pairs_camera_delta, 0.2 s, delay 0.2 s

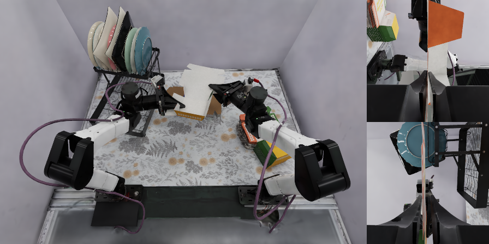R 117 -142 747, -62 -66 43, 0 55 83, 11. L -5 -63 696, 99 -15 7, -2 -53 -85, 2. Camera 849, -2 -52 -86

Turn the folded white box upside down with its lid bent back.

R: position x=+0 y=-1 z=-1 rotation rx=+0.3 ry=-0.2 rz=+0.1 grip=-8 | L: position x=+0 y=+0 z=+0 rotation rx=+0.1 ry=+0.0 rz=+0.0 grip=-2
